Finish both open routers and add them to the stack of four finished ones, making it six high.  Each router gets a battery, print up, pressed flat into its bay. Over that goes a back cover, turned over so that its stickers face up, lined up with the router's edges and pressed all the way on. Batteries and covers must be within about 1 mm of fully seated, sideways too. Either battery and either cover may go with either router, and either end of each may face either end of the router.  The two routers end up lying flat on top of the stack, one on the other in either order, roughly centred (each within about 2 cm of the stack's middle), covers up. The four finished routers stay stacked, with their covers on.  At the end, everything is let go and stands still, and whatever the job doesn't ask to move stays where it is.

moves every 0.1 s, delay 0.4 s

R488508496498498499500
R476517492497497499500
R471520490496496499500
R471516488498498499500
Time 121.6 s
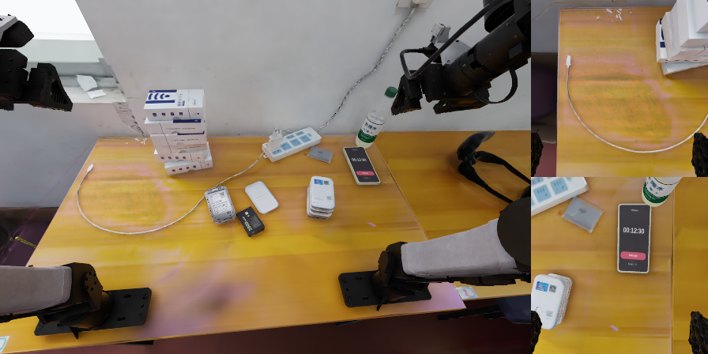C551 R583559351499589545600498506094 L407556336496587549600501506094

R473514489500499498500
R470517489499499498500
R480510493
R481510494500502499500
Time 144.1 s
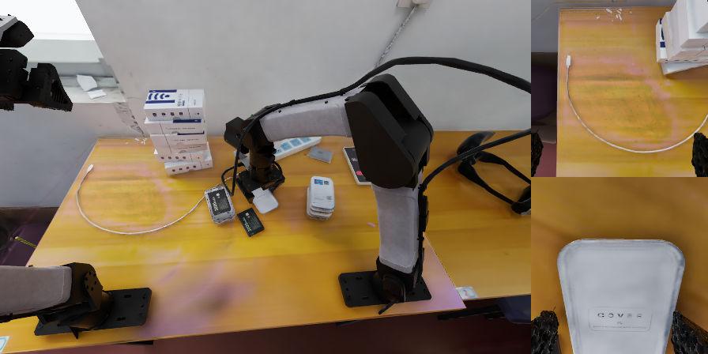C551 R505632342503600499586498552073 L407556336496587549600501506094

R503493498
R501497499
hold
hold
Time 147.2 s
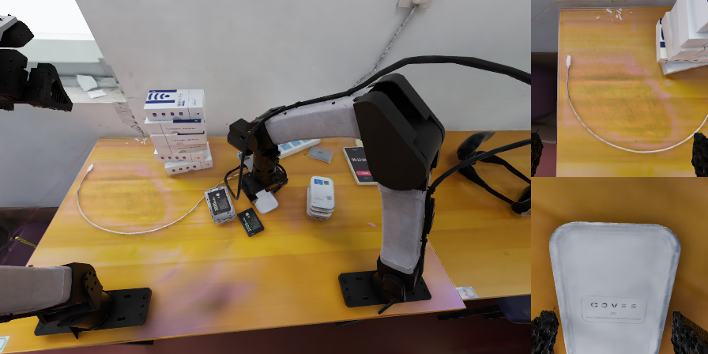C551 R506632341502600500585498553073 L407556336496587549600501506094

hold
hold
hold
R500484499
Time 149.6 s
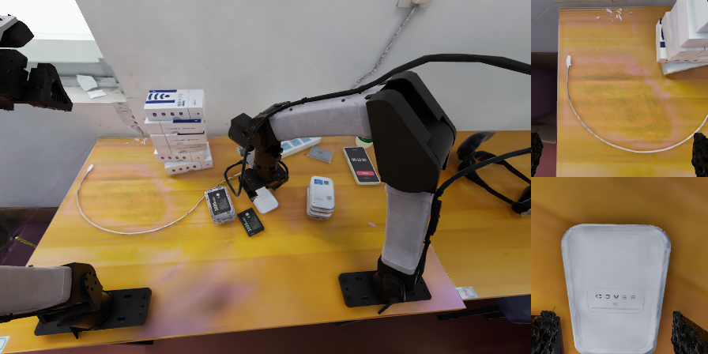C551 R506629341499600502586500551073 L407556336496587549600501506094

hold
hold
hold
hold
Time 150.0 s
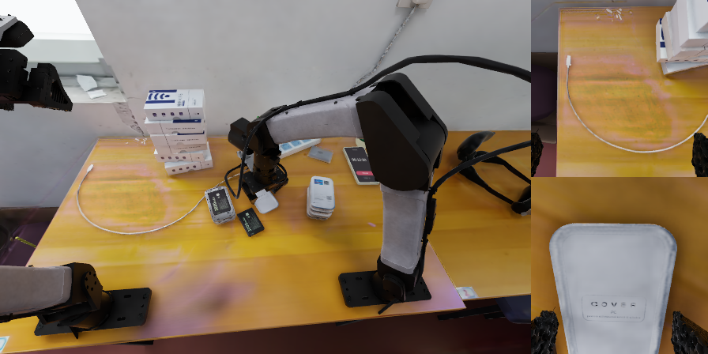C551 R506631341501600501586499552073 L407556336496587549600501506094

hold
R499500500
R500501500
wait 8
R500500499500500500495
R500500499500500500495
R500500500500501500495
R501500500500501500495
R501500500500501500495
R500500499500500500495
R500500499500500500495
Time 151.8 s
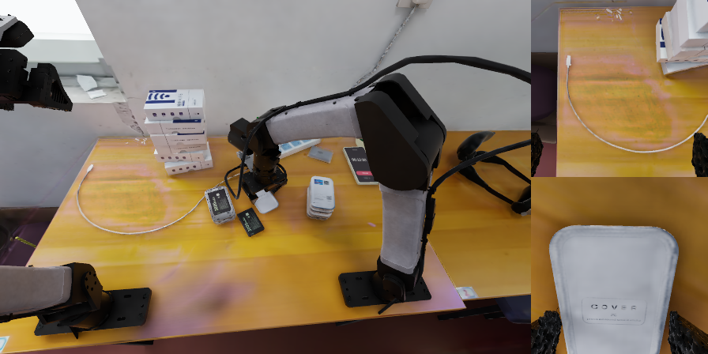C551 R506632341501600501585499552069 L407556336496587549600501506094

R500499500500500500495
R500500500500501500495
R500500500500501500495
R500500500500500500508
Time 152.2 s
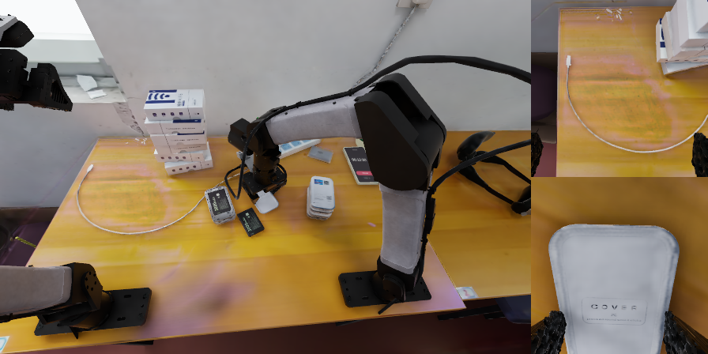C551 R506632341501600501585499552063 L407556336496587549600501506094

hold
hold
hold
R500487500
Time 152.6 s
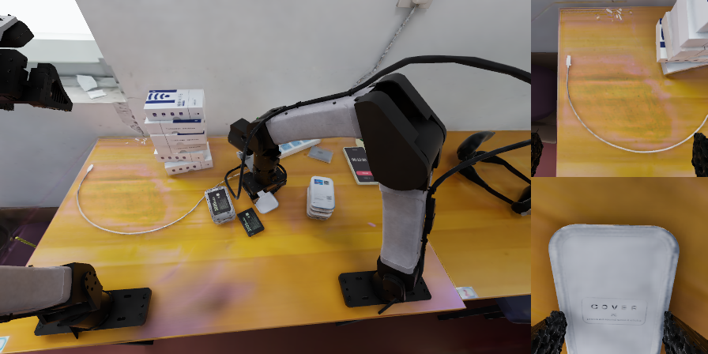C551 R506632341501600501585499552063 L407556336496587549600501506094

R500475500
R500461499 L507503499500501496490
R498448498500500501500 L514506498499501492490
R498443497 L519508497499502489495
R500449493497502509500 L529512495498502483500
R501458490493503516500 L539514493498503478500
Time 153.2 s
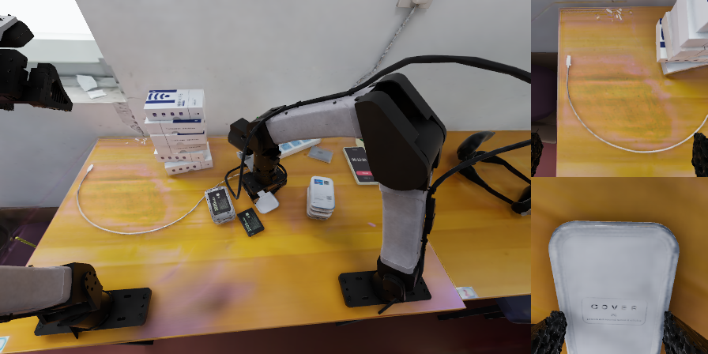C551 R506631341502600500585498552063 L407556336496587549600501506092

R500466486489504522500 L546515491499504473500
R499471486488504524500 L550513491499505471500
R493474485488503527500 L551511493500505471500
R486472486490502530500 L552510496501505470500
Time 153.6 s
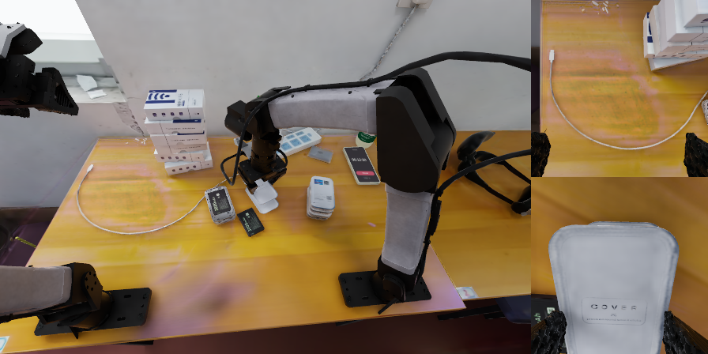C551 R504619342497600500586502552063 L412559336505588547600492505085

R484470487491502532500 L551510496501504470500
R482468489492502533500 L551508497501504470500
R482467490492502533500 L551506497502504470500
R481466491492502533500 L550505498502504469500
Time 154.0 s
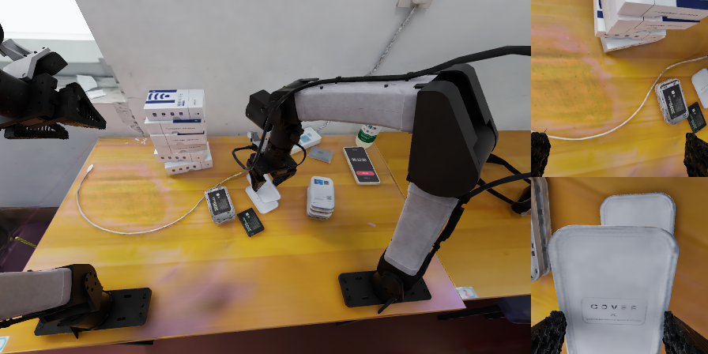C551 R506614337478597488587525543063 L424566332529586542594467503085

R481465491492503534500 L549505498501504469500
R482464491492503534500 L549503498501504469500
R482463491492504534500 L549502498502505469500
R482461493492504535500 L549501498502504468500
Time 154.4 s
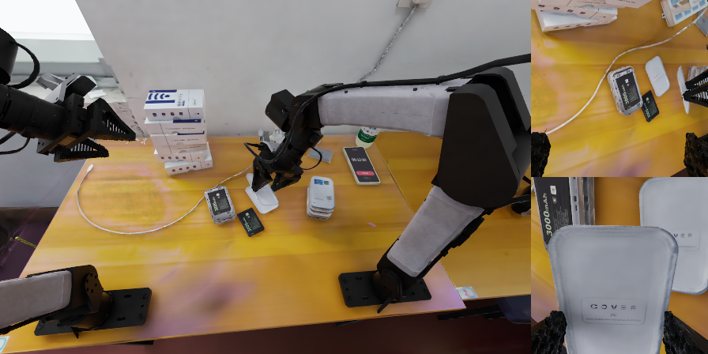C551 R505610333455587480580550534063 L438572330552577538582443501085

R483460493492504535500 L548499499502504468500
R484458494493503535500 L547498500502504468500
R484456495493503535500 L546496500503504468500
R485454495494503536500 L545494501503504468500
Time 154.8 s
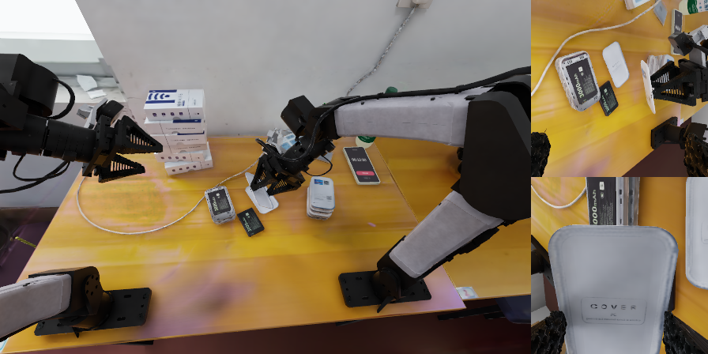C551 R502607329433570475566572523063 L451578327572561533564424502085

R486453496494503536500 L544490501504504468500
R487451496495503536500 L543486503505504468500
R489452501500501529500 L531480505507503475500
R490451500502500528500 L530480505507503476500
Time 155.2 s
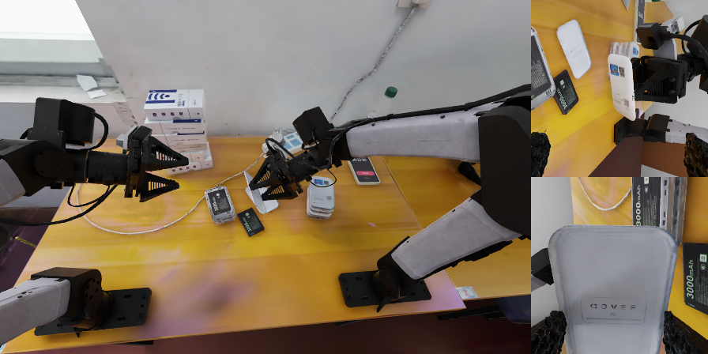C551 R500603325416547474547588509063 L465586324586541529541409506085

R492455498502499526500 L528480504508502478500
R494462496502499522500 L525480504509501481500
R496466496504498517500 L519476508510499486500
R497468495507497513500 L515474510511498489500
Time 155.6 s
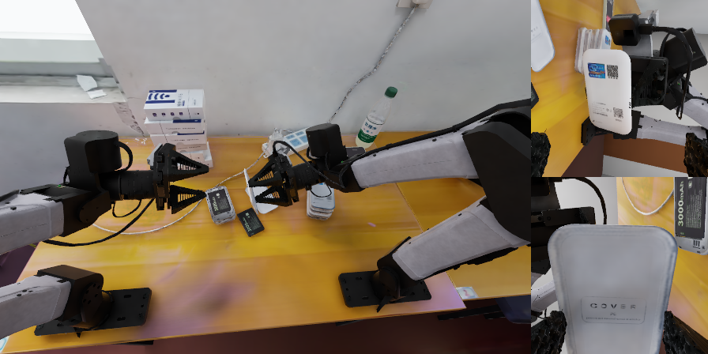C551 R497598324405524478525597496063 L476590323594521526519402509085

R497473496508497510500 L512477510510497493500
R498482495506497507500 L511483510508497495500
R498486495505497505500 L510485511507497496500
R499489495505497504500 L510486512506498497500
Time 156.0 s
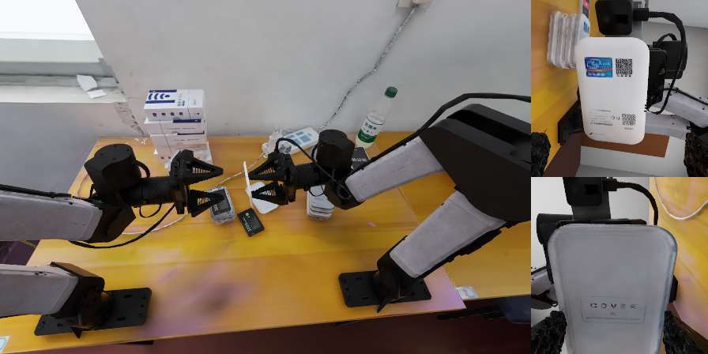C551 R496593325402508480510599491063 L484591323597508521506401510085

R499492496504498503500 L510487512505498497500
R499494498504499502500 L510487511505498497500
R499495499503500502500 L507489509505498498500
R500497500 L504490508504498498500
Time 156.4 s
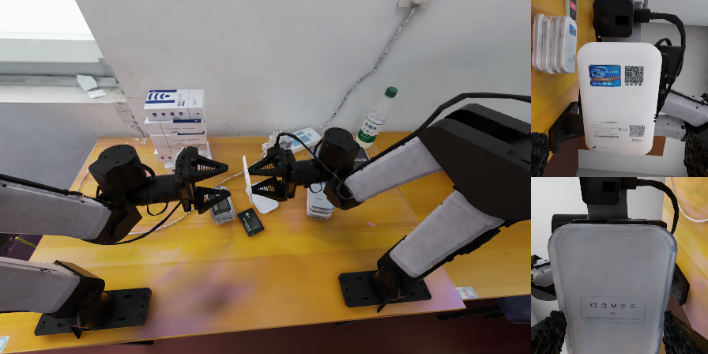C551 R496589324402504479505600494063 L487589324597504522503400507085

R500497501 L503490507505498498500
L503490506504498498500
L503490506504498498500
L503490506504499498500
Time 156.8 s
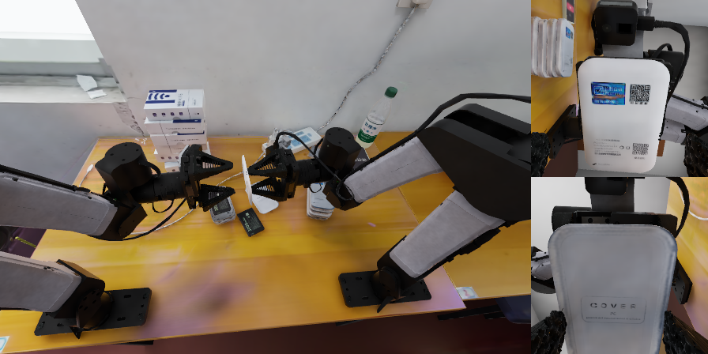C551 R495588324402503478503600497063 L489589325597504522503400506085

L502491505504499498500
L501494503503499498500
L500498501
hold
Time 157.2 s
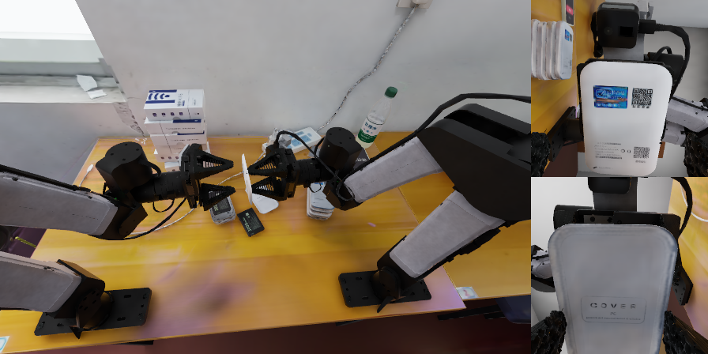C551 R495587323402502478503600498063 L489588326597503523502400505085

hold
hold
hold
L500502499
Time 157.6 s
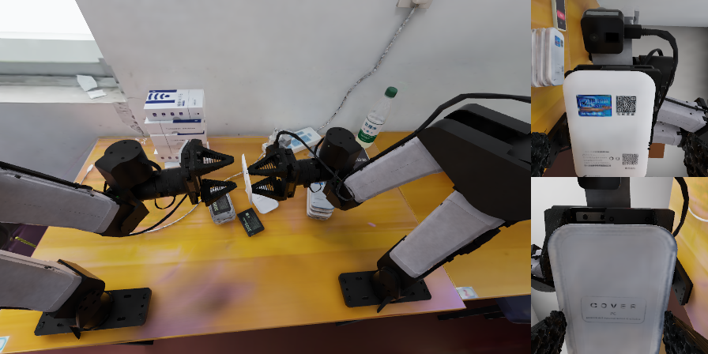C551 R495587323402502478503600498063 L490586327597501524500400502085

L505504501
L509505503499501499500
L511505504
L510500506501501498500
L508494506503500497500
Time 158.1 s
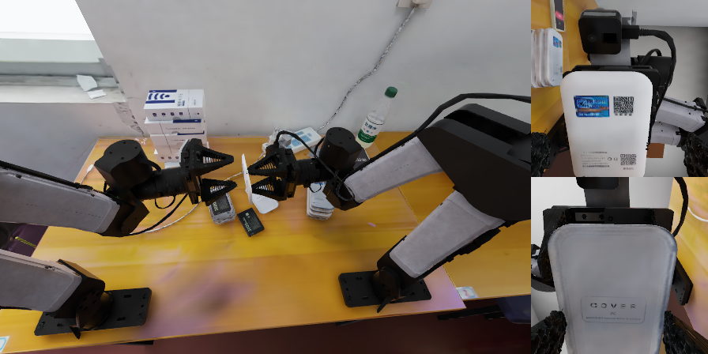C551 R495587323402502478503600498063 L490586327597500524500400502085

L507493505503500498500
L506494504
L506494504
L506496504
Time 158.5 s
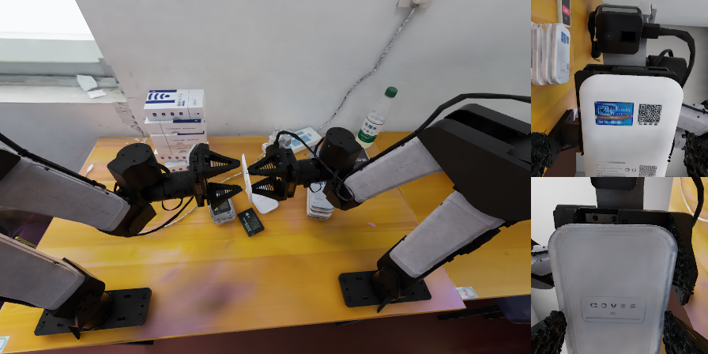C551 R495587323402502478503600498063 L493589327597501523500400505085

L506498504
L505498504
L503497503
L502497503
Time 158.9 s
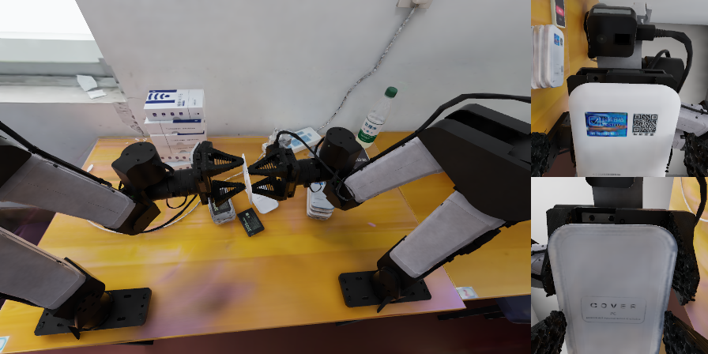C551 R495587323402502478503600498063 L495588328597500522499400503085

L501497502
L501497502
L501497502
L501498502
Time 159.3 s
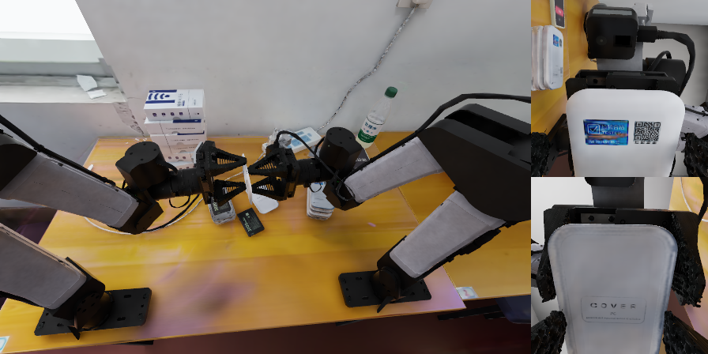C551 R495587323402502478503600498063 L496588329597500523499400503085

hold
hold
hold
hold
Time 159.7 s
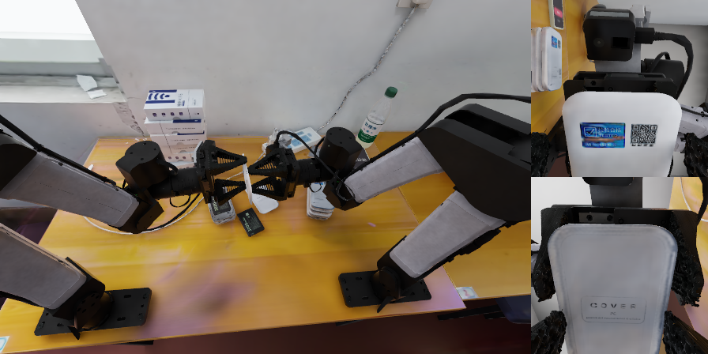C551 R495587323402502478503600498063 L496588329597500523499400503085

L500501500500500500472
L500501500500500500472
L500500500500500500485
L500500500500500500494
L500500499500500500494
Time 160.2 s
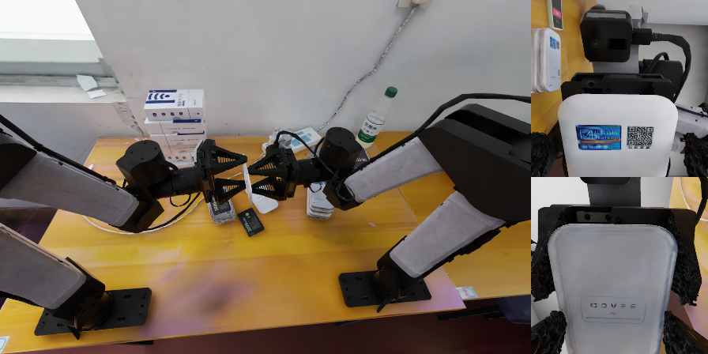C551 R495587323402502478503600497063 L496588329597499523499400503078

L500500499500500500494
R500500500500500500523 L500500499500500500504
R500500500500500500523 L500500500
R500500500500500500514
hold
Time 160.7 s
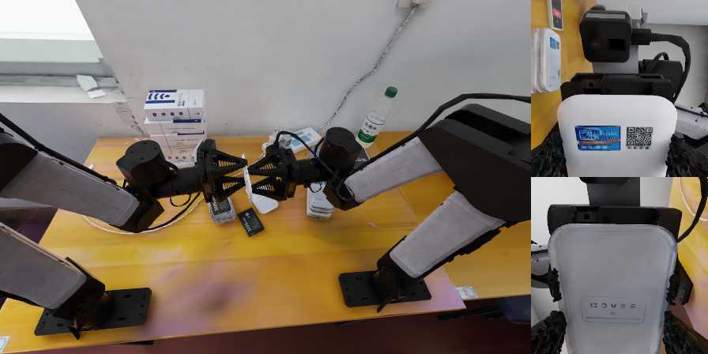C551 R495587323402502478503600497063 L496588329597499523499400503063

hold
hold
R514500504500499499500 L492503499499500504500
R529501508501499498500 L484506499498500507500
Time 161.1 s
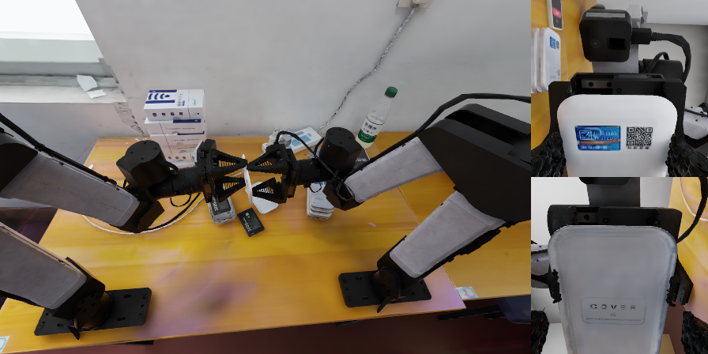C551 R495587323402502478503600497085 L497588329597499523499400503063

R529501507 L484505498498500508500
R524506502502497489500 L484509498496500514500
R517512496501495481500 L488517497492501520500
R518512497503495476500 L488521498490501525500
R523517499502496470500 L487525500489500527500
R528523496501496465500 L484532499487499530500
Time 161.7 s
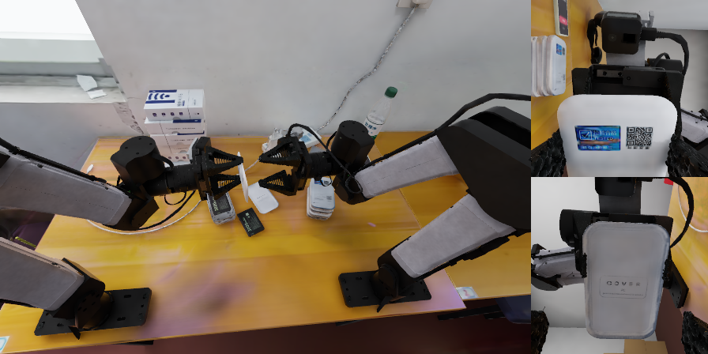C551 R502585328402504481503600501085 L494587330597504526503400503063

R533522494503496461500 L482537498485498531500
R537520492505495458500 L480535497486498531500
R540520489505494456500 L479531495487498531500
R541523487503493455500 L479530493487499531500
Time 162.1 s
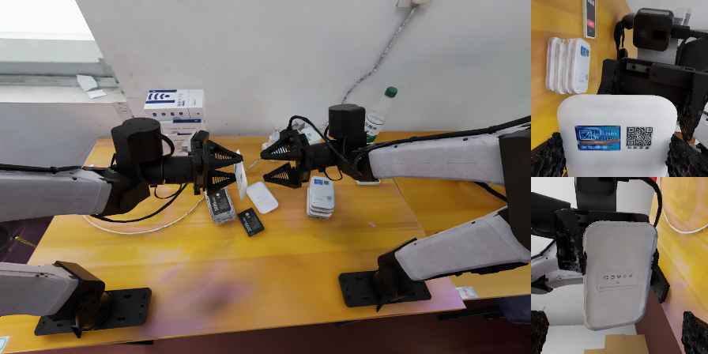C551 R503585331403516480515599508085 L492588332594523525522403507063

R541526486500493456500 L479531493486499531500
R538529486498495459500 L480533491485499531500
R535527489497496463500 L479533490485499531500
R532523493498498466500 L478530490486499531500
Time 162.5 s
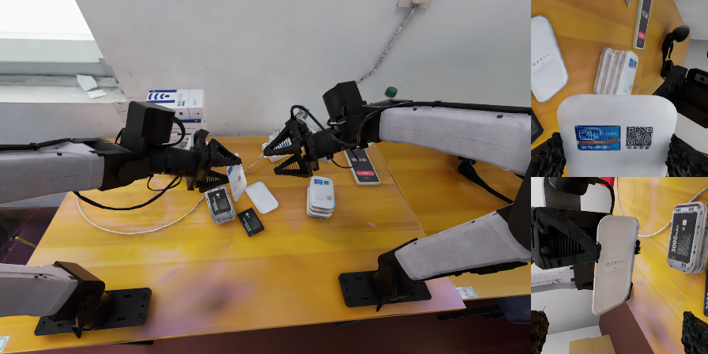C551 R508585335411543485540590519085 L489593335583549526546413516063

R528519496500497467500 L477527490486499531500
R527516497501498468500 L477525489486499531500
R526515499501498468500 L476524489486499531500
R527515501502499468500 L476523488486499531500
